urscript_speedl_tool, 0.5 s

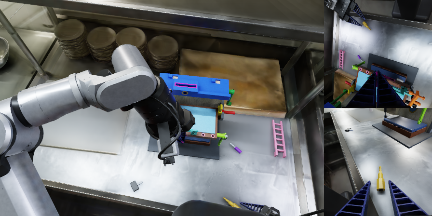R 260 822 93, -69 44 57, 63 0 77, 39. L 57 597 245, 41 89 -20, -91 40 -8, 4. Camera 851, 0 86 51, 100 0 0

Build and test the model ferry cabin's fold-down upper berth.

speedl(in_tool([-0.006, 0.000, 0.010, 0.00, 0.00, 0.00]), a=5) # right
rq_move(156) # right
speedl(in_tool([0.000, 0.000, 0.000, 0.00, 0.00, 0.00]), a=5) # left
rq_move(255) # left
